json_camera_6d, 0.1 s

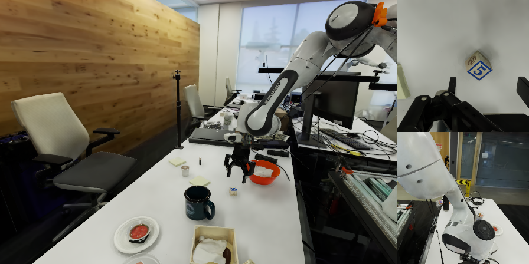R 170 214 869, -17 98 10, 73 20 -66, 76. Camera 564, 1 -94 -33
{"arm": {"position": [0.170, 0.214, 0.869], "rotation": [0.667, 0.038, 0.744, 0.725, 0.196, -0.660], "gripper": 0.076}}

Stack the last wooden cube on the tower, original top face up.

{"arm": {"position": [0.160, 0.210, 0.862], "rotation": [0.833, 0.004, 0.553, 0.534, 0.256, -0.806], "gripper": 0.076}}
